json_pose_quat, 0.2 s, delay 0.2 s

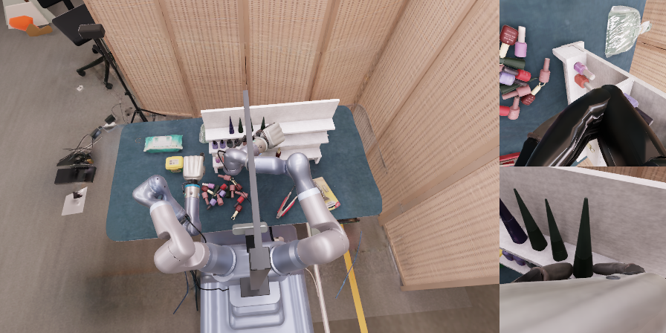R 506 -65 367, 78 41 -47, 47 -89 1, 22, tips -11 94 114, -30 116 140, -36 77 107, -45 70 82, -59 66 70. L 418 204 248, 55 -31 -77, 82 3 57, 18, tips -1 92 112, 17 113 143, 21 79 91, 37 76 80, 50 77 62. Camera -143 14 1289, 46 -1 -89, -4 -100 0
{"right": {"position": [0.506, -0.065, 0.367], "rotation": [0.120, -0.833, -0.207, -0.498], "gripper": 0.022, "thumb": [-0.011, 0.094, 0.114], "index": [-0.030, 0.116, 0.140], "middle": [-0.036, 0.077, 0.107], "ring": [-0.045, 0.070, 0.082], "little": [-0.059, 0.066, 0.070]}, "left": {"position": [0.418, 0.204, 0.248], "rotation": [0.321, 0.689, 0.642, 0.101], "gripper": 0.018, "thumb": [-0.001, 0.092, 0.112], "index": [0.017, 0.113, 0.143], "middle": [0.021, 0.079, 0.091], "ring": [0.037, 0.076, 0.080], "little": [0.050, 0.077, 0.062]}}

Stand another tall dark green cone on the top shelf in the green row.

{"right": {"position": [0.531, -0.056, 0.354], "rotation": [0.124, -0.833, -0.204, -0.499], "gripper": 0.000, "little": [-0.059, 0.066, 0.069]}, "left": {"position": [0.417, 0.204, 0.248], "gripper": 0.024}}
